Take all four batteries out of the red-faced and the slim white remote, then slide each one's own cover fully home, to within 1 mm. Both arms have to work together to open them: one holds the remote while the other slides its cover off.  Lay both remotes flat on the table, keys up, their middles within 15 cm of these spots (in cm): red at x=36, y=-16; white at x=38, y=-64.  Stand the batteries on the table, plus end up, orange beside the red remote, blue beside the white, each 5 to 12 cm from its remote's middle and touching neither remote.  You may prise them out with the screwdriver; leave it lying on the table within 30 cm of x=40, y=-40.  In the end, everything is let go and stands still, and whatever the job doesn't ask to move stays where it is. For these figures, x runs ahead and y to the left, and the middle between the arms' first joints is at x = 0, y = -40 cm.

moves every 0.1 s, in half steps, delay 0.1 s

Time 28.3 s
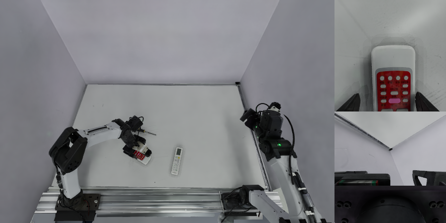C556 R600672362522552582417465544096 L460734342530594483446501416071

L493526488496498506500
L493522490496498506500
L497508497
L500498504
L500498504502498499460
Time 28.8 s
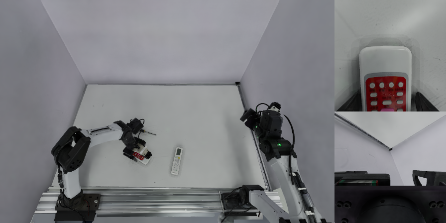C556 R600672362522552582417465544096 L459738340527594480447498416071

L500498504502500499460
L499498503502500499460
L499498503502500499460
L499498503500500500460
L499498503500500500460
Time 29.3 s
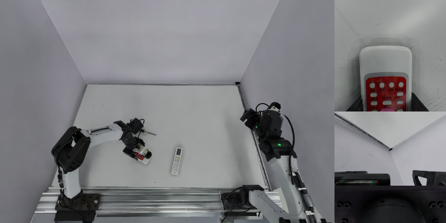C556 R600672362522552582417465544096 L460738340527594480447498415054

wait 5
R500500500500500500490 L501494502502500499490
R500500500500500500490 L502488504
R500500500500500500493 L504478505507500495490
L505466507510500493490
L508450509513500490490
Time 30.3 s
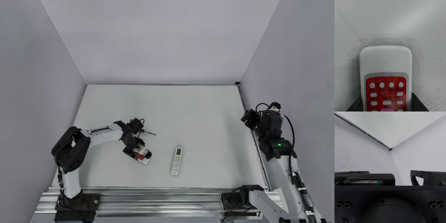C556 R600672362522552582417465544087 L459738341527594481447498415054

L512434512516500487490
L516424513516498482490
R498500501 L517422510514498481490
R483500507503490507500 L523424508507492475490
R469498513504480516500 L529424507498488470490
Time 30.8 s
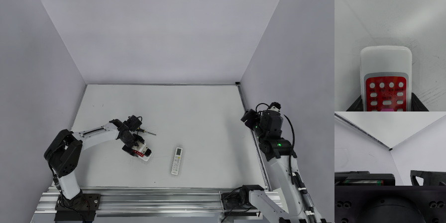C556 R600672362521552583417465544087 L461729343533594489448508415054

R453496522508470523500 L539424510489480463490
R440494528510462528500 L546420515481474456490
R440492532511462530500 L550416526479470450490
R440494532512462532500 L557406537479468446490
R443494529512464532500 L562400543480466443490
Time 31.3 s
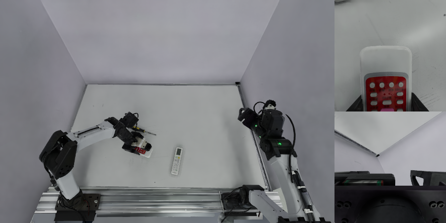C556 R591671365499551586416452527087 L463723345548587485463505407054

R445494528513466531500 L562398548480466443490
R446492525513466531500 L560396548480466443490
R446490525513468531500 L559394551480466443490
R446488525513468531500 L558392554479466441490
R444488526513468531500 L556390554479468441490
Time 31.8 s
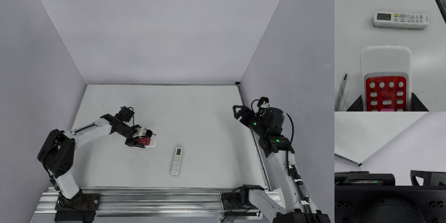C556 R583671369475544586422438509087 L469715352568572489486497401054

R441488525513468531500 L551388554481468441490
R441488525513470531500 L548390551479470441490
R438488522513470531500 L544392547479470441490
R432488520513470531500 L539394540478472442490
R426488516513468531500 L534394540478474444490
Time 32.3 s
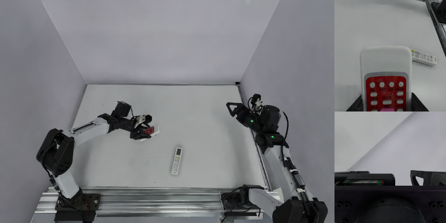C556 R574671374456534583433426495087 L475707361585553498508483402054

R420488512513468531500 L533386540480474443490
R416486507513468531500 L530384539482474442490
R417486505513468531500 L525386539482474442490
R416486501513468529500 L522388536483474444490
R417486499513470529500 L520388537483474444490
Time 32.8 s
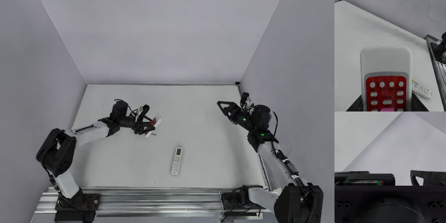C556 R562672377440523576447417483087 L478700367594534508521464409054

R417486494513470529500 L518396538484474446490
R418484491513472529500 L515406539482472447490
R421484488513472529500 L514418542481470450490
R422482485514474527500 L512426543479468450490
R423480483514474527500 L514428542479468450490
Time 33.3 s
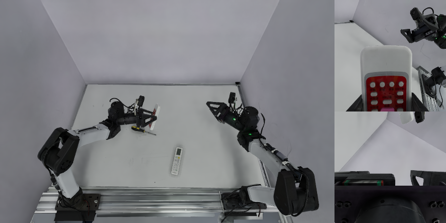C556 R546673377425509565465411471087 L481689375597511523525442423054

R423480483514474527500 L513426540479468450490
R423480483512474528500 L511426541481468450490
R425484482512474528500 L508426544481466450490
R426486479511474526500 L508426544483466451490
R428484479511476526500 L508422544483466451490
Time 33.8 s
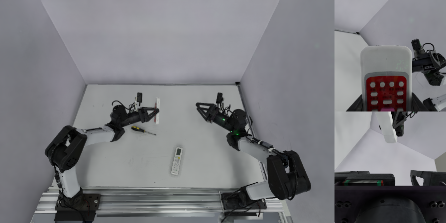C556 R532673376416495554482408464087 L484687381591499541525423441054

R428494479508476523500 L511416541489468453490
R433498481506478519500 L513408536495472457490
R446496486504482516500 L510408528501476461490
R454490489506486515500 L509412522504480464490
R462480492508488514500 L508418518505482465490
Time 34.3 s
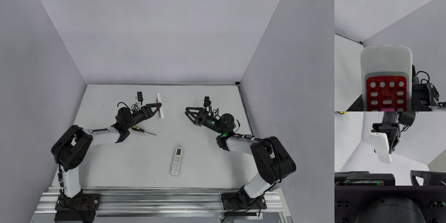C556 R520679373411489543494406465087 L487684385583492555521413456054

R465480493509490511500 L507422517506484469490
R469482494507490510500 L508424514507486471490
R479482496508494508500 L504424509511490474490
R481480497506494508500 L506424508511490474490
R481482497506494508500 L507424506511488474490
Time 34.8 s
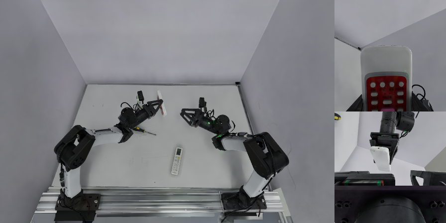C556 R516679372409486539499407464087 L489682388578489561517409462054

R480482498506494508500 L509422507510488472490
R481484497505494507500 L509424505511490474490
R488482497507496506500 L504426505511490474490
R491480499506498504500 L501428506511490476490
R493480499506498504500 L498430505512492477490
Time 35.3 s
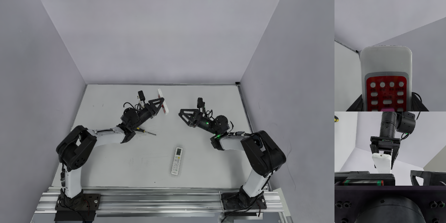C556 R514679372409484538501407464087 L490680389574487566514407466054

R491482499506498504500 L501432502513494479490
R493482499506498504500 L500434500514496483490
R494484501504498505500 L501434497514498483490
R496492500 L501436497515498485490
L503436497517498484490
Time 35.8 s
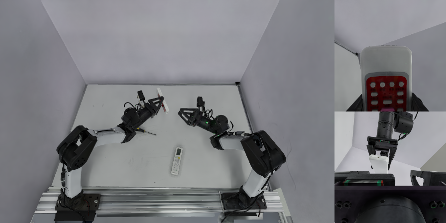C556 R513677372409481537503408461087 L490679390573486567512406467054

L500440496515498485490
L499454494512500488490
L497474497508500492490
L497488499
L498494501
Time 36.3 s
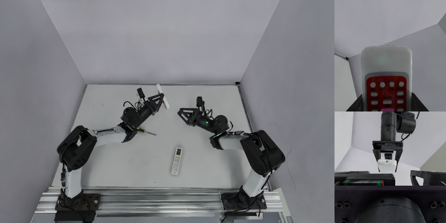C556 R513677372409481536504408462087 L491672389571477566506408461054

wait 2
L498504501
L498504501
L498504501
L500504500
L500504500
L500504500
L498504501
L498504501
L500504500
L500504500
hold
L500504500
R496504506499502498500 L502504499
R489506511497504497500 L502504499
R476506519496504495500
R462502527496506495500
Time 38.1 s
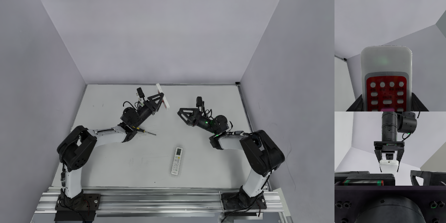C556 R512677372409482537503407463087 L491671389571476566506408461054

R452496529498504496500
R452496525
R457498523500502496500
R474502515
R478500516
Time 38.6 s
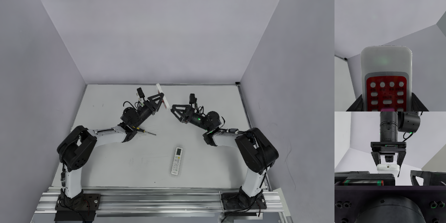C556 R503675375409481537504407463087 L491672389571477566506408461054

R481500512
R479496513501502497500
R479496511
R481498510503500497500
R482500510
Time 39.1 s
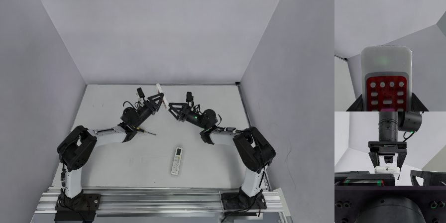C556 R499674377409481537504407463087 L491672389571477566506408461054

R482500510
R486500508
R492502506
R495504504
R498504505
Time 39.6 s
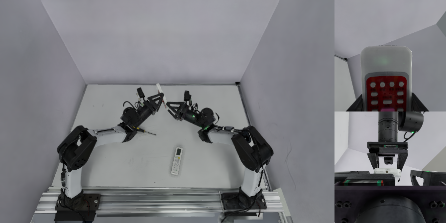C556 R497674378409482536504407462087 L491672389571477566506408461054

R498502505
R497502503
R497502503
hold
hold
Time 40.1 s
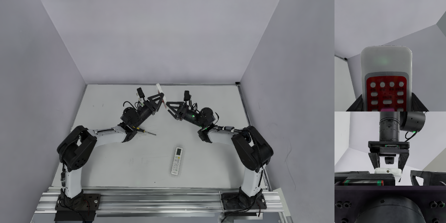C556 R497674378409483537502408462087 L491672389571477566506408461054

hold
hold
R500498500500500500460
R500498500501500502460
R500498500501500502460
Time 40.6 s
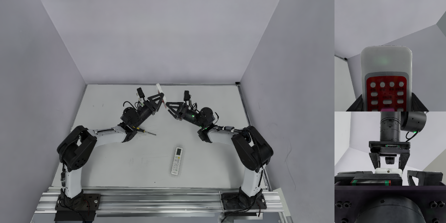C556 R497675379409483537501407462054 L491671389571476566506408461054

R501494497501498502460
R501494497501498502460
R501496497501500502460
R501496497
R501496497
R501496497
R501496497
R501496497
R501496497
R501496497
R501496497
R501496497
R501496497
R501496497
R501496497
R501496497
R501496497
R501496497
R501496497
hold
R501496497
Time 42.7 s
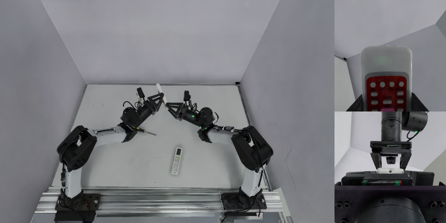C556 R497675379409483537501407462054 L491671389571476566506408461054

hold
hold
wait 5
L498502501501500502533
L498502501501500502533
L498502501500500500530
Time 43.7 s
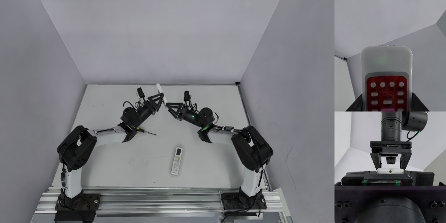C556 R497674378409482537503408461054 L491672389571477566507408461084

R501504502 L501496497
R502508504 L501494497
R500510504 L499494498
R502510504 L499494498
R502510504 L498492496
R502508504 L497492493
R502506504 L487492484505502496500
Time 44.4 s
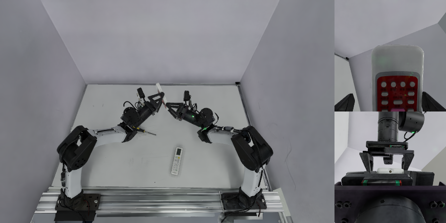C556 R497674378409482537503408462054 L491672389571478566507408461085

R502504504 L478492474505502496500
R499502498506496498490 L467502460505502502500
R498502494509494496490 L459498450505504507500
R493504483521486493490 L455504441503504518485
R490510476531480491490 L458518442503506532485
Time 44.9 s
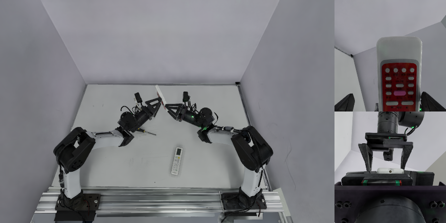C556 R496676377407485534501407462054 L486678383572482567511408464080

R487522471539472485490 L464526441501508543490
R486534471545468483490 L469536442500512550500
R486550478546468480490 L470542439499512555500
R486560482546466480490 L471548436498514557500
R486564482545466479490 L469552437498514557500
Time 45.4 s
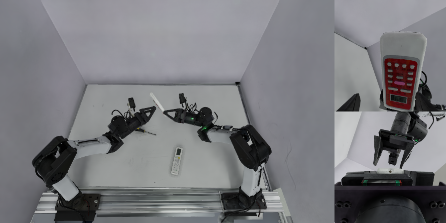C556 R494680370401489513502417444054 L478681372577500564531413462071

R488568481544466477490 L468556435499514555500
R488574481542466476490 L465560434499516555500
R490580482539466475490 L465566434499516555500
R490588482537466475490 L465566432499516555500
R491594480535466474490 L462566431499516555500
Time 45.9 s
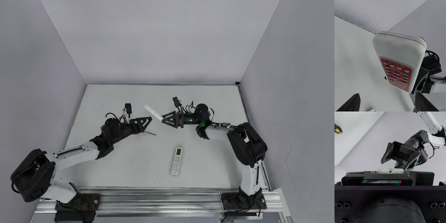C556 R491688365400501491506435425054 L471686362577521560552426458071

R494596476533464475490 L457568429499516555500
R495596472533464475490 L456568427500516556500
R497596467532462478490 L455566426500516556500
R497596458532460478490 L453566425501516558500
R501596452530458479490 L448564429503514558500
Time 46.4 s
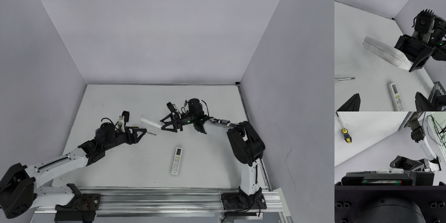C556 R490698363404517477513454412054 L463692351574540555567444451071

R502592443530454479490 L444564430505514557500
R501586436528452479490 L448562435506512554500
R503582436528452479490 L451558441505512552500
R506580439526454478490 L460556447506512550500
R509580444525454476490 L465556454507512547500
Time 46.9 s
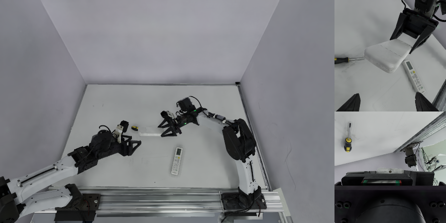C556 R488707357414535462531476408054 L456696340565555552575465443071

R508576449525454476490 L477560462508514544500
R508576453525454476490 L484560468507514543500
R508574453524456475490 L496562476508514540500
R508572457522456475490 L507566480508514540500
R504570464520458476490 L514576483506516539500
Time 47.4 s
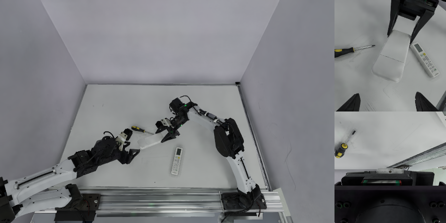C556 R486715353429554454552495415054 L456703334558564550574485434071

R500568470519462479490 L519580483505516537500
R497568473514470481490 L520574485504514531500
R496564476506476484490 L521564487503512523500
R497552477501484487490 L514546492502508514500
R498552481493490490490 L507540495502504510500
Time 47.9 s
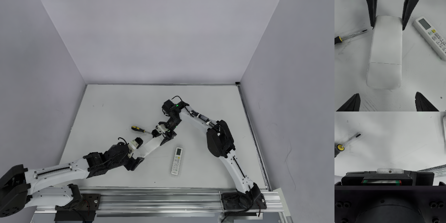C556 R483722353441566453566506425054 L460716331550574545569498428071

R504552479489494489490 L503534497501504508500
R501552478488496492490 L502536495501504508500
R501546478488496492490 L500528496501502506500
R501546478486498493490 L500524496
R504550474483498492490 L498520496
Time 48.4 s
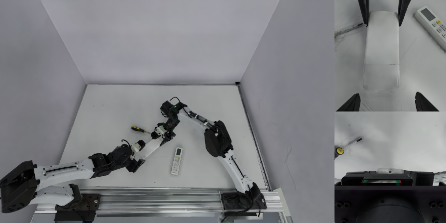C556 R483725353442567454567508426054 L460720331548575544568499427071

R506556473483498490490 L498522496
R508558473483498490490 L497524497
R508558473483498490490 L497524497
R508556473483498490490 L498522496
R508550473483498490490 L498518496
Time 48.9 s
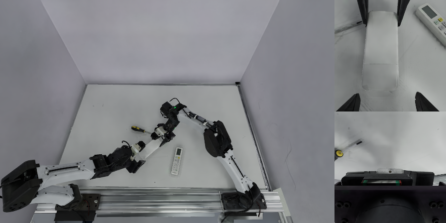C556 R483727353442567454567507426054 L460722331549575545568500427071

R508548473483498490490 L499514498
R508544473483498490490 L499510498
R509544470483498490490 L498510496
R509544470481498491490 L497510497
R509542470481498491490 L497508497
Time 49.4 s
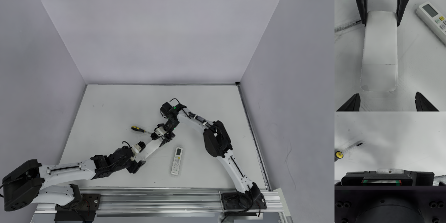C556 R483729353442567454567507426054 L460723330548575545568500427071

R506536473483498492490 L497504499
R506522478487498495490
R504502483490500498490
R501488493
R499486498
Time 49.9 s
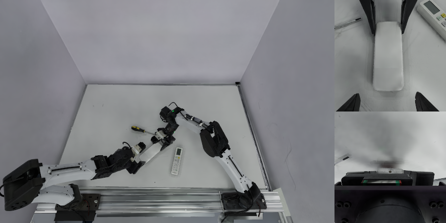C556 R484735350446567449568499427054 L460724330548576545568501427071

R498486501
R497488503
R498488505
R498490505
R498492505
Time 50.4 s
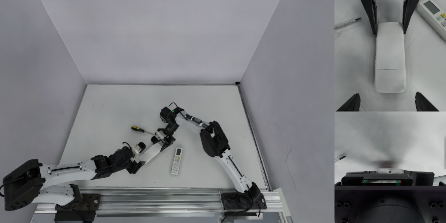C556 R484735349446566448568498427054 L460724330548576545568501427071

R498492505
R498492505
R498492505
R498492505
R498492505
R498492505
R498492505
R497492503
R497492503
R497498503
R497502503
R497506503
R497512503
R497516503
R499520503
R498524501
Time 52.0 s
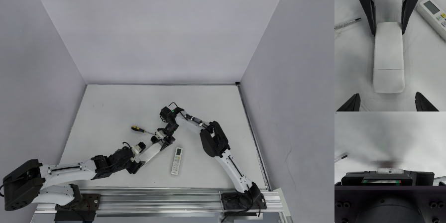C556 R483735350445566449568500427054 L460724330548576545568501427071

R500528500500500500490
R502532499
R503538497
R504542494
R505546491
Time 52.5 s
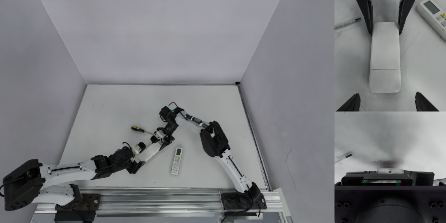C556 R482735351444566450568503427054 L460724330548576545568501427071

R508548492494500496490
R507552491494500496490
R509556490494500496490
R508558488491500495490
R509554490491500495490
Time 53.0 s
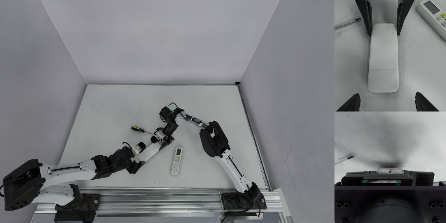C556 R482736351443566451568505427054 L460724330548576545568501427071

R508550488491500495490
R508550488491500495490
R508550488491500493490
R510550487491500493490
R510550487491500493490
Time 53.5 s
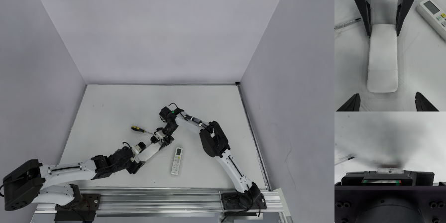C556 R482737351442566451568505427054 L460724330548576545568501427071

R510548487491500493490
R509538490493500494490
R512536493498500490490
R500500500500500500490
hold
